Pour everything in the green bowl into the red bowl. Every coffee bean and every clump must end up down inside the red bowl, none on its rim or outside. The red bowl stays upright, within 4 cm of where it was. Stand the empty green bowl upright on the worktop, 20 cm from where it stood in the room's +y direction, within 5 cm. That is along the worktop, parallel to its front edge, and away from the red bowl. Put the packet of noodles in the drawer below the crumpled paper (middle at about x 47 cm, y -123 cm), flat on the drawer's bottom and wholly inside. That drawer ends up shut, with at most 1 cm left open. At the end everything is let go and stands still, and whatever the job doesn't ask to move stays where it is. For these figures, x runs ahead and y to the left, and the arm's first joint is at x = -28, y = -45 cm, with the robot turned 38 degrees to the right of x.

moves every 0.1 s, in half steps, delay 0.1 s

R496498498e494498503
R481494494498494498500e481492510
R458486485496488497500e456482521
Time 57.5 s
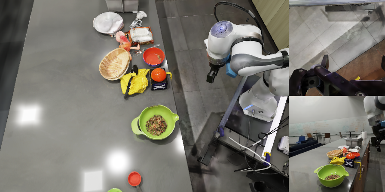C563 R590709383527596509447523418085e684613352

R429478476493482495500e426474537
R399474466489476491500e392466553
R374474459486470488500e359464567
R353480453484466484500e328468579
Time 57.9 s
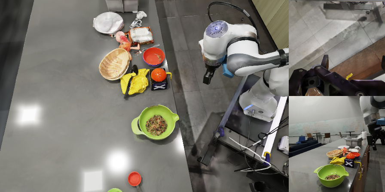C563 R579706378526596508455519413085e675611357

R339488449479462480500e305480588
R330500444477462481500e288498592
R324514443475462479500e277518591
R324528443474466481500e275540588
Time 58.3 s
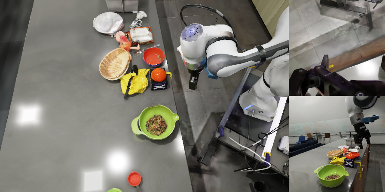C563 R560704371529596505470514406085e656609365

R327540448474468481500e278562577
R335552452474472481500e289582570
R348556458472474483500e304596564
R363560464474478485500e325604553
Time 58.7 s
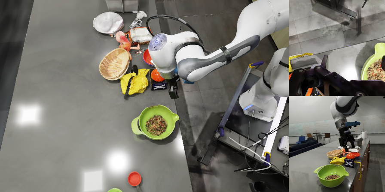C563 R538711362534594498486503401085e629615375

R380560470476482487500e350604542
R400554476481486490500e377598531
R421542481485488492500e404584522
R446526486489492493500e433564512
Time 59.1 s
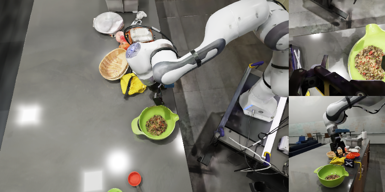C563 R522721357539591490493492401085e610626381

R465508494496494497500e458542505
R480494498498494498500
R488488501
R494486503
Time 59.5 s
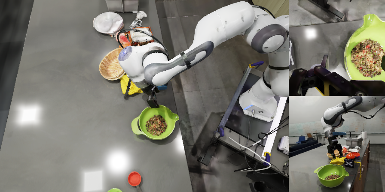C563 R517725355541590486494487401085e603633383

R495488505
R497490504
R497494504
R496498500
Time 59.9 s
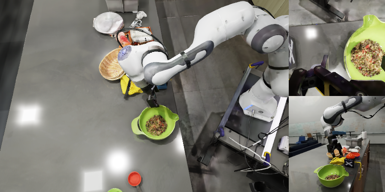C563 R517724356541590487496488401085e603633383

hold
hold
hold
hold
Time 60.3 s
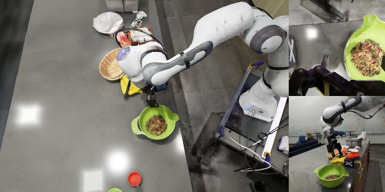C563 R516724356542590488496488401085e602634383

hold
hold
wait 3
R502516502502502500465
R504532502502502500465
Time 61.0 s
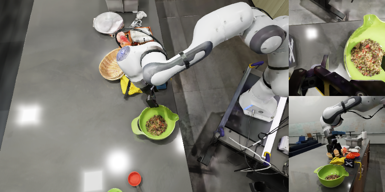C563 R516724356542590488496488401084e602634383

R504558500502502500468
R504578498500504500478
R500568498500504502488
R498566500
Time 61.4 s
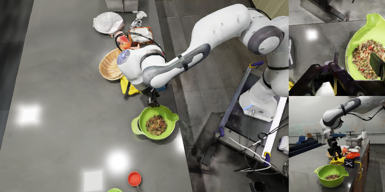C563 R517731356543589487496488401050e601635383

R496560500502506504500
R496554500502506504500
R498544500502506504500
R498540500503506506500
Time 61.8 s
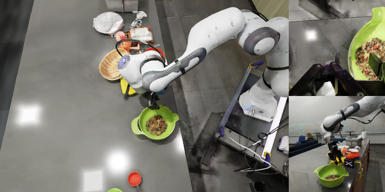C563 R517738356544589487496487401050e599638384

R498536498503506506500
R498534500503506506500
R498532500502506504500
R498532500502506504500
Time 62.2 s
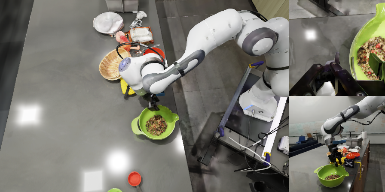C563 R518741355543589486496487401050e598638384

R498532500502506504500
R498530500502506504500
R498524500504504503500
R496518500505504505500
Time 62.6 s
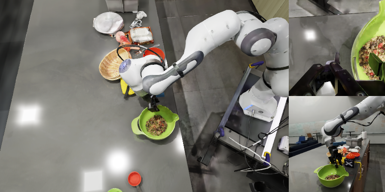C563 R518744355544589486495487401050e598639385

R496514500505504505500
R496512500503506506500
R498512500502506504500
R498512500502506504500
